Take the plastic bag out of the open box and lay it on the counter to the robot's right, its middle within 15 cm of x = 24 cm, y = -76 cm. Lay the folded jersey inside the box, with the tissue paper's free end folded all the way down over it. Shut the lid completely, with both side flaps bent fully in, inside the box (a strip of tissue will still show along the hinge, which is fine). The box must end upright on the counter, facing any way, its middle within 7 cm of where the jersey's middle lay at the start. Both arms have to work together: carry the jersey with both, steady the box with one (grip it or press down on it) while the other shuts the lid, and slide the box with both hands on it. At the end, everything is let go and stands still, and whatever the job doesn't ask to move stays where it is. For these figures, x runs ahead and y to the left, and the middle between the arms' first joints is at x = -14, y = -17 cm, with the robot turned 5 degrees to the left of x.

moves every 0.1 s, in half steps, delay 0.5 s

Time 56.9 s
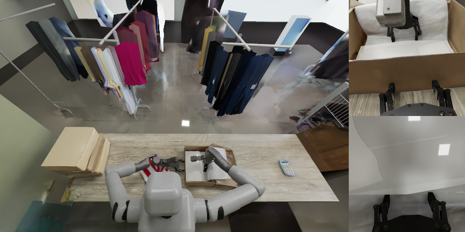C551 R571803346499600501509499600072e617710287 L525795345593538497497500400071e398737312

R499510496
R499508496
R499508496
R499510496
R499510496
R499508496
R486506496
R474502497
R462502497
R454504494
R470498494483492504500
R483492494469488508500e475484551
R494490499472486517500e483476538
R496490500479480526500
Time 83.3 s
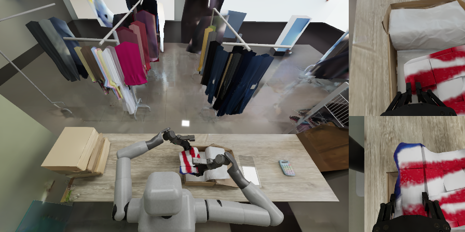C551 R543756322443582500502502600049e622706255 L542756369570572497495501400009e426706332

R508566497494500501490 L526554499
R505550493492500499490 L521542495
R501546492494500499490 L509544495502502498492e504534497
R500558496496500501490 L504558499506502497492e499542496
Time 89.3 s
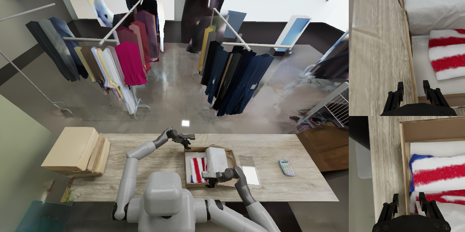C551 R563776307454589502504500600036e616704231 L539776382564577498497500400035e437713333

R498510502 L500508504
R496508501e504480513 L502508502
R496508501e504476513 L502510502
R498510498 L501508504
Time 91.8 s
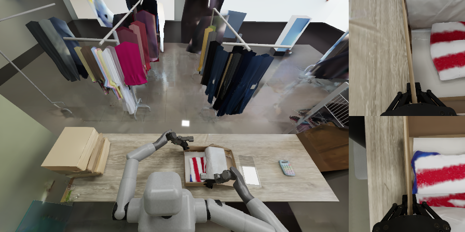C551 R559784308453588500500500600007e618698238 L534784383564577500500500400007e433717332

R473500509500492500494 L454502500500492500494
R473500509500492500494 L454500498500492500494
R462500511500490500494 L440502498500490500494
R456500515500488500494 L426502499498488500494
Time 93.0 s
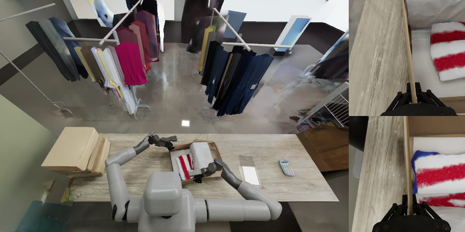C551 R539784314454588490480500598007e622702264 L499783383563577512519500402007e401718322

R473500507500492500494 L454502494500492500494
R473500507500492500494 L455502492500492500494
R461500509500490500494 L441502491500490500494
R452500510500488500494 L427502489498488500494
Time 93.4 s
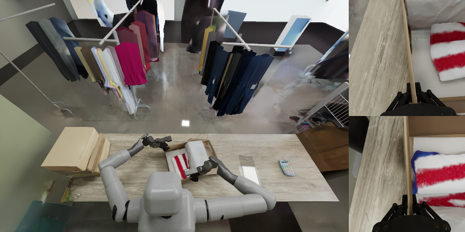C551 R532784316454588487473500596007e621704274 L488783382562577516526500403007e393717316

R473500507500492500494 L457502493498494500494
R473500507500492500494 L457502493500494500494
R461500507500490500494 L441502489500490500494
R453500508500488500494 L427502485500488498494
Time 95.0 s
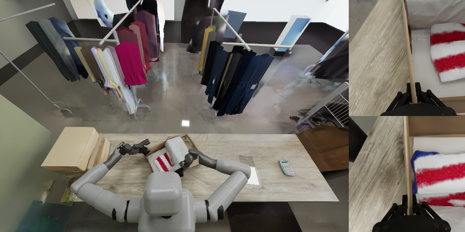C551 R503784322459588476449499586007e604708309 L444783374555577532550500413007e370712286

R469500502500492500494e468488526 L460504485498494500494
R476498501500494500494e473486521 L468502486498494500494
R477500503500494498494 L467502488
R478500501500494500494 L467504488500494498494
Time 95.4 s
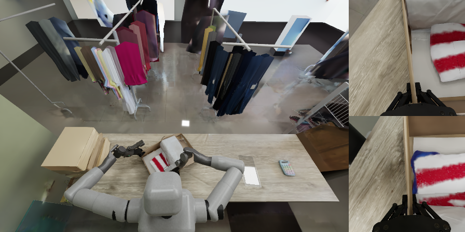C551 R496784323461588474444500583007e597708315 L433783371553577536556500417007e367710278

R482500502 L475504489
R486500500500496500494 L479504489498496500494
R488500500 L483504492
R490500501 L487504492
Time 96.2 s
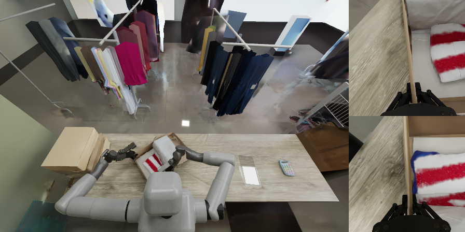C551 R487783323463588471438500578007e587707323 L420783367551576540562500421007e365707268

L495506495
L499506496
L500504498
L500504498
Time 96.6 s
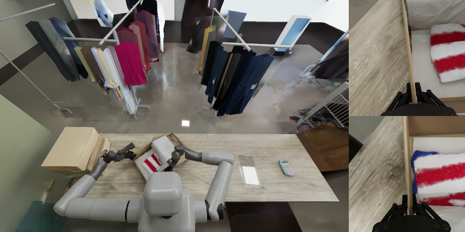C551 R485783324463588470437500577007e585707324 L418783366550577540563500422007e365707266

L500504498
L500504498
hold
hold
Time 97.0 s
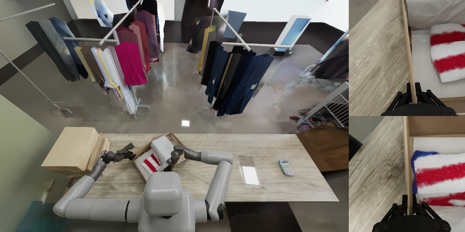C551 R484783324463588470436500577007e584706324 L417783366550576541563500422007e365706266

R500500500500500500534 L500502498498500500534
R500500500500500500534 L500502498498500500534
R500500500500500500527 L502500498500500500526
R500500500500500500508 L504498499500500500508
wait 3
R511466509495508505500 L511454511500500500509
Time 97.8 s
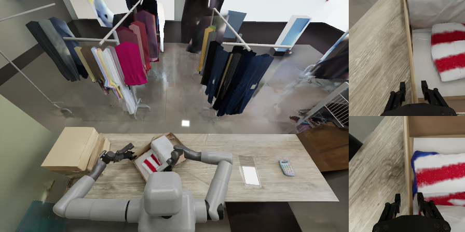C551 R484783324464588470436500577039e584706325 L416783366550577541564500423038e365706266

R522430521491516511500 L519408523500500500509
R524436533494518513500 L529414544504502500508
R522460535497516512500 L532450550
R523480539495516509491 L535480557500500502500
R524490549497516510491e525494481 L536490565
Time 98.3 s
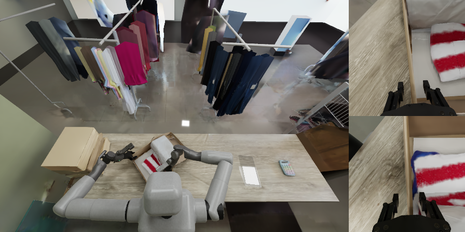C551 R485781324462587469438501578040e586705323 L417782365549578539564498423041e365707267

R526496554497518510494e522494483 L540494566500502502500
R519500539497512506500 L525496543
R518500536497512506493 L525494545500500502500
R519500543497514508493 L529496556
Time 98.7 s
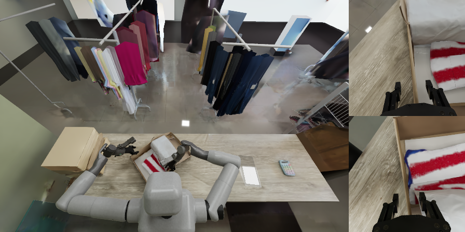C551 R490772331452582471447499585037e593704318 L423770375548578540564500423049e366707274

R524502551497518510495 L540494566498500502500
R518502536497514506500 L527496546
R518502534497512506493 L526496548
R519500543497514510493 L529498558500500502500
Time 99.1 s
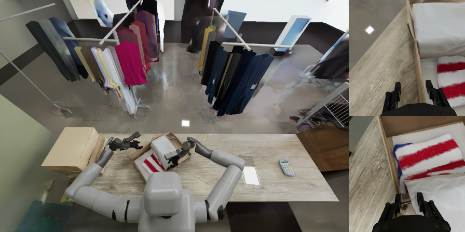C551 R494771340445579474456498590029e597704315 L429770385547579539564499423049e370709286

R526502552497518510495 L538496563498500504500
R518502536497512506500 L527496544
R516502536497512506494 L527496546
R519500543497514510494 L529500558500500504500
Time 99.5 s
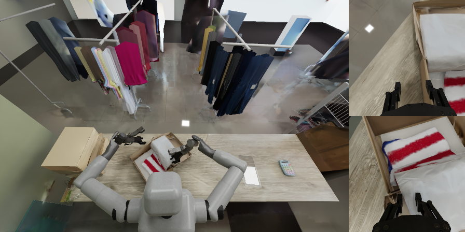C551 R498771348438576478464498593023e599705313 L435769396547580538564499423049e376710298

R523502545497516510500 L535498559
R525506556497518510494e502502498 L520496533
R526508564497520510494e498504502 L505498511
R530512568497522510500
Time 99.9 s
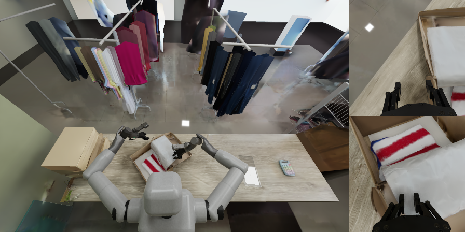C551 R502771357433572483474498597016e601707312 L441769407545581537564499423049e383710309

R519508545497516508500
R511524542497514508496
R504536551499514510500
R505538543499512506500
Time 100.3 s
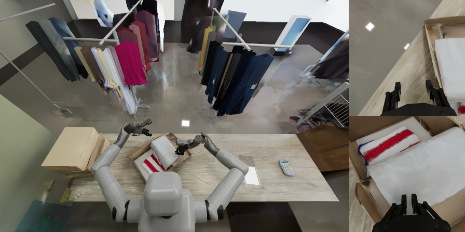C551 R507772368426566491486499599005e601708311 L446768414545582536563500423049e390709315

R494544532497510506500
R484554532499510506500
R482566532499510506500
R488546519498506504500
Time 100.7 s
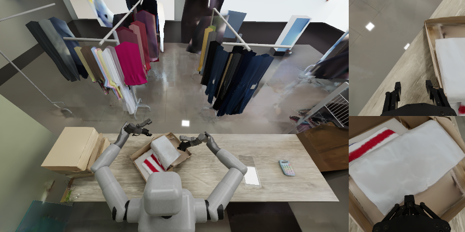C551 R510776379421561498498500600000e599712313 L446769414544582536563500423049e390709315

R471528488
R452518468
R464482469
R492446487
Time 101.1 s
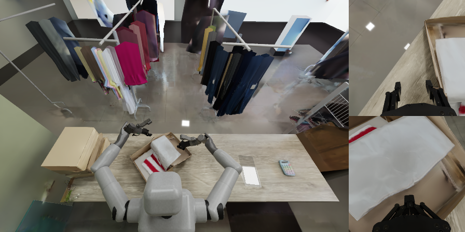C551 R508786386419558504505499600000e594717316 L446768414544582537564500423049e390709315

R501422504
R500442504
R492444497
R487436490
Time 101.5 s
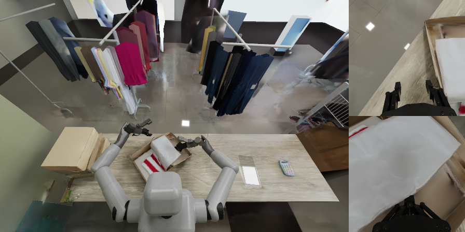C551 R502789382419558504506501600000e593719316 L446768414544582537564500423049e390709315

R483422488
R489446493
R483450488
R474446479
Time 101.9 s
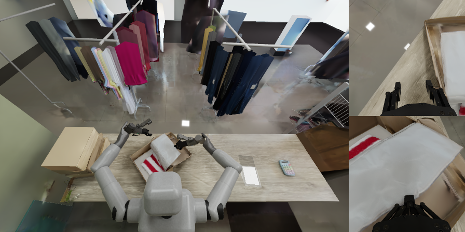C551 R502777383419558504506501600000e596714315 L446768414544582537564500423049e390709315

R467434474
R478454483
R471464476
R458466464
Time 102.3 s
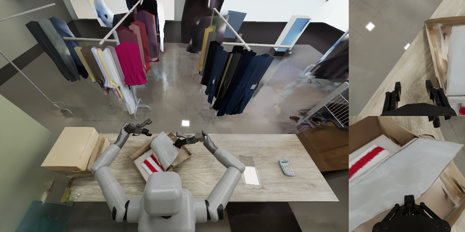C551 R499766380419558504506501600000e598710314 L446768414544582537564500423049e390709315

R449460455
R468472470
R466482465
R455486454
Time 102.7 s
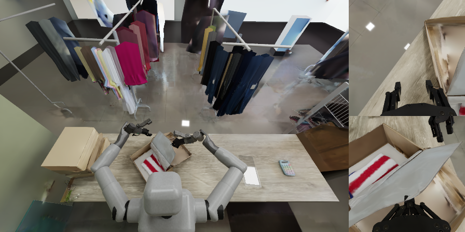C551 R494756376419558505506501600000e599707313 L446768414544582537564500423049e390709315

R450486445
R463490459
R470494464
R472498466
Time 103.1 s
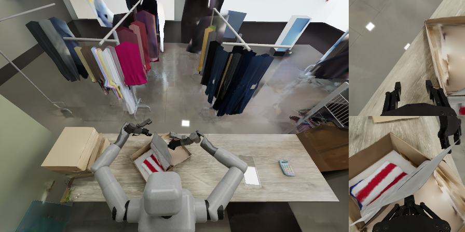C551 R486751369419558505507501600000e599705313 L446768414544582537564500423049e390709315

R474500466
R479502473
R483502478
R486500480
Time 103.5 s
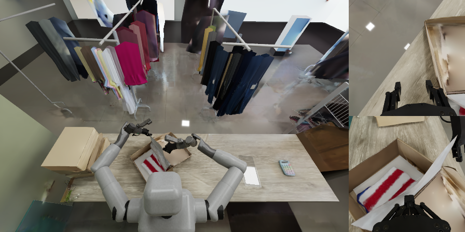C551 R478749361419558505507500600000e599705314 L446768414544582537564500423049e390709315

R488500482
R490500487
R490500487
R490500487
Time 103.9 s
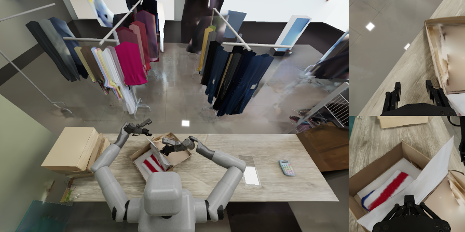C551 R474749356419558505506500600000e598706314 L446768414544582537564500423049e390709315

R490500485
R493500489
R497500494
R499500496
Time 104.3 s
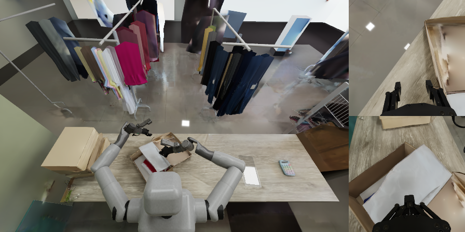C551 R472749354419558505506500600000e598706314 L446768414544582537564500423049e390709315

R497500496
R498500498
hold
hold
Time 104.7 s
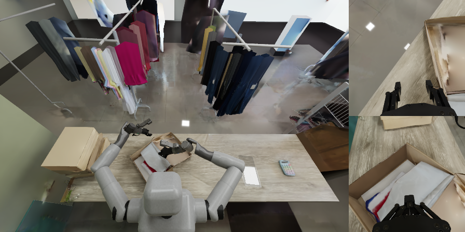C551 R471749353419558505506500600000e598707315 L446768414544582537564500423049e390709315

hold
R527510495500506502500
R556520491502512502500
R570526489500514500500
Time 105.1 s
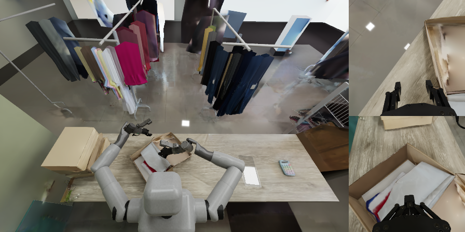C551 R471749352419558504506500600000e599707313 L446768414544582537564500423049e390709315

R548518490498508500500
R549518492500510500500
R560522489502512500500
R568526486500512500500
R568524486498512500500 L517500492
R570526487498514500500 L536500486
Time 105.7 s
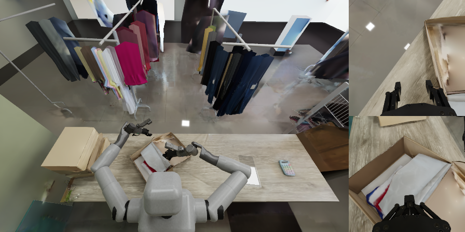C551 R482752350419557511513501599000e607708304 L446768414544582537564500423049e390709315

R570526487500514502500 L549500480
R546518490500510500500 L534500484
R546520490498510500500 L532504486
R558526489500512500500 L534506486
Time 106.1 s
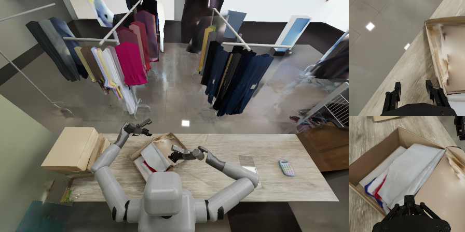C551 R494756348420557518521500598000e614707293 L446768414544582537564501423049e390710315

R570534489500514500500 L543508481
R546522490498508500500 L530506486
R539532491498510500500 L519522490
R545544494500512502500 L515538496e505504505
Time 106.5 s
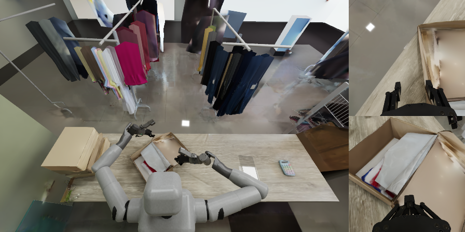C551 R505760346421556524529500596000e619706280 L453768411544582538564501423049e390711316

R543544491498512500500 L515538494e505502505
R532546498498510500500 L509534493
R524552501500510500500 L509532491
R520562504498512500500 L521524474
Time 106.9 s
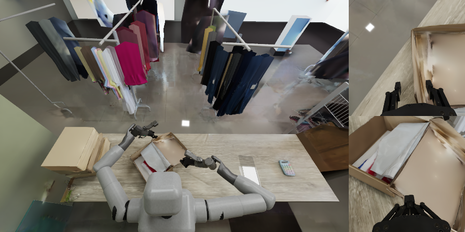C551 R515765345423556530536499593000e621704271 L459770409544582537564501423049e391713316

R509558505498508500500 L526510467
R503540504 L519502474
R494520513498502500500 L512502481
R487510521 L512502481
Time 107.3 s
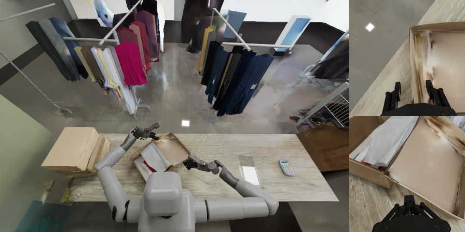C551 R522775344425556536543499590000e622704267 L462777408544582537564501423049e392714316

R485506520 L512502481
R490504519 L508502483
R492502517 L506502487e496488500
R494502515 L505502489e498486502
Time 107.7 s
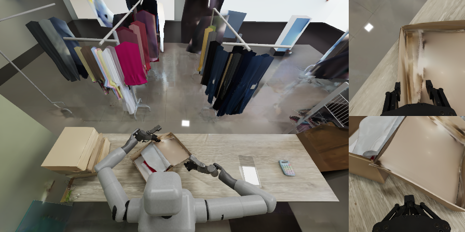C551 R523782346427556539547501588000e621706271 L466778404544582537563501423049e391716315

R494502513 L503500492
R495504511 L505500491
R495504511 L507500489
R497502512 L505502489
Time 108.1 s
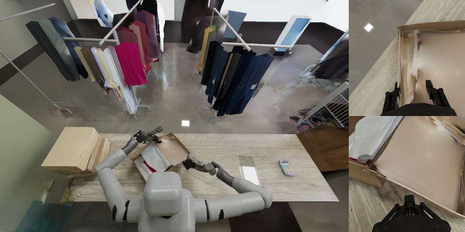C551 R520783349426556538547501588000e620708275 L469779401545582537564500423049e391716315

R499500508 L503502492
R501498506 L501502494
R501498506 L501502494
R501498506 L501502494
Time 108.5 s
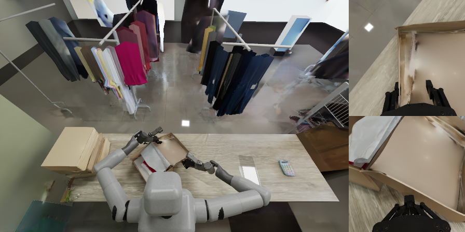C551 R518784351426556538547501588000e620709277 L469778400544582538564501423049e390715315

R501500504 L501502494
L500502496
L500502496
hold
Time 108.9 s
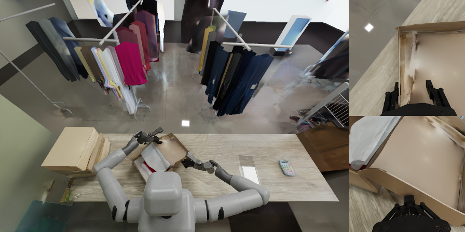C551 R518784351427556538547501588000e620709278 L470778399544582538564501423049e390715315

hold
R505500495502506500500 L492472497
R509500489502510502500 L483444494
R510502481500508502500 L486434498
R511508479500508502500 L473450491507500495500
R509508479500510504500 L461466477509498493500
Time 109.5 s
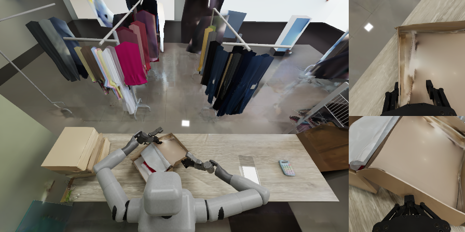C551 R518784352427556538547501588000e620709277 L469778399544582537564501423049e389715314

R509514479500510502500 L448484463509498493500e443486436
R507518479500512502500 L451494454509500491500e443488426
R504518480498512504500 L448500451509498491500
R502522482498510504500 L450500451509498491500
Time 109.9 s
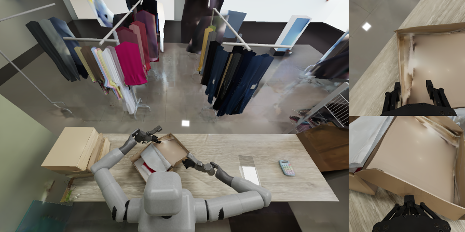C551 R520784351429554545553499585000e620708275 L467769396546581536563499422050e385712310

R500526488500512502500 L448502449509498491500
R498528486500512502500 L450502451509498491500
R492528485498510502500 L450504451509498491494
R491530489498510502500 L448504449509498491494
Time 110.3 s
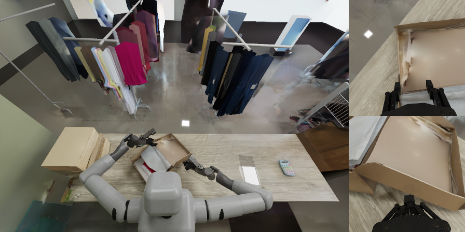C551 R522786349432552552561499580000e621708273 L458767386551575541563499422050e375710297

R491528491500510502500 L448504451509498493500
R493528493498508502500 L450504451509498493500
R490524497498506502500 L450502449509498491500
R490522499500506502500 L448504451509498491500
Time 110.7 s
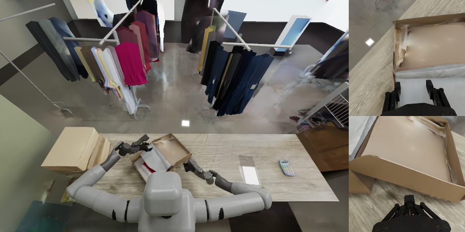C551 R523791348437551559568499573000e620710274 L449767376557568545563499422048e368709280

R488518502 L448504451509498493500
R485514506498502500500 L446506449507498493500
R487510510 L450506451507498491500
R482506512 L453518458507498493495
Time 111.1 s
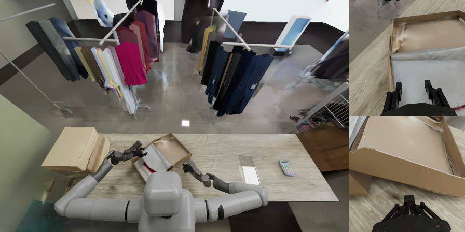C551 R521795349441550563573499568000e619714278 L439767365562561549563499422045e365705263

R484506516 L456528464504498497495
R486502514 L463528473502496498500
R489502511 L476528485
R491502507 L483528492
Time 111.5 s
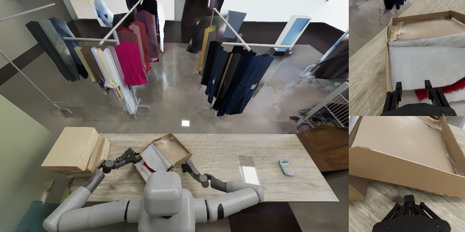C551 R519797351442550565574500567000e617717281 L430767354566554553562499422045e366701249

R493502507 L486524496
R495502505 L488520499
R494500503 L490518499502500500500
R496502501 L492514501
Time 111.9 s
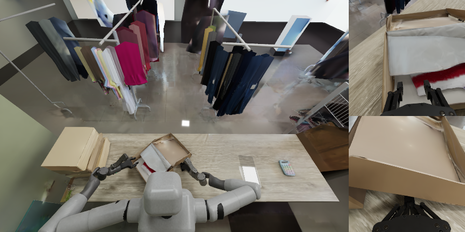C551 R516798354442550565575500567000e616719284 L425772348567551554563499422041e367698243

R496502501 L492512501
R496502501 L492512501
R496500501 L492514501
R498500502 L492512499
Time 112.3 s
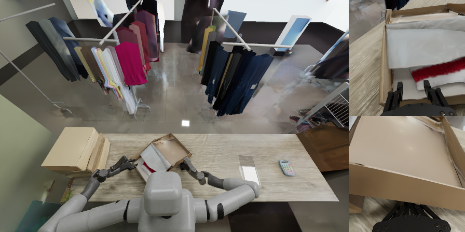C551 R515798355442550564575500567000e615720286 L423776347567550554563499423041e367698244

L492510499
L492510499
L492510499
L492510499
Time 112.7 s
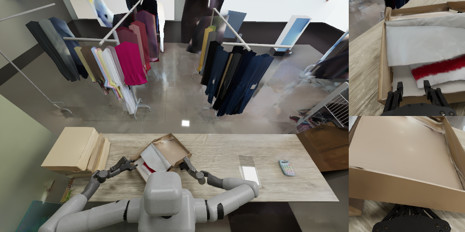C551 R514798356442550564574500567000e615720287 L423778346568550555563499422041e367699244

L492510499
L492510499
L492510499
L492510499
L492510499
L492510499
L492510499
L492510499
L492510499
R511476509500492500500 L492510499
R524450521500484500500 L492510499
R534440533502486500500 L492508499
R527434526504482500500 L492508499
R520428521504478500500 L492508499
R519424523504478499500 L492508499
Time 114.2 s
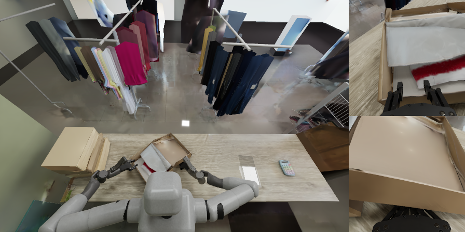C551 R514798355440551562572501569000e616719285 L423778346568549555563500422041e367699245

R510424515504478499500 L492508499
R501422508504478500500 L492508499
R497420506504478500500 L492508499
R488426497502478496500 L492508499
